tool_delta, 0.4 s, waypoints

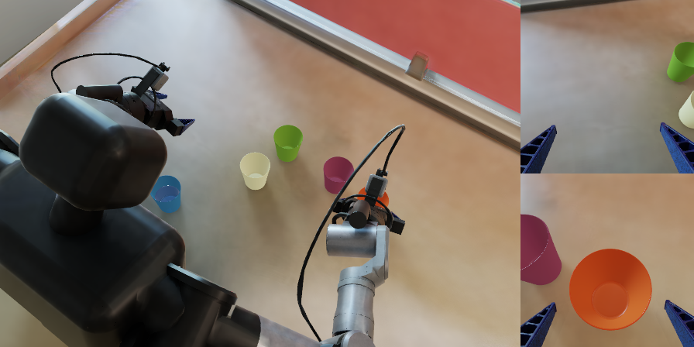R 270 1214 621, 27 67 69, 93 0 -36, 103. L -206 1091 833, 57 60 57, 70 0 -71, 103. Camera 1300, 0 86 51, 100 0 0

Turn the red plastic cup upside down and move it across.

R498501537500500500500
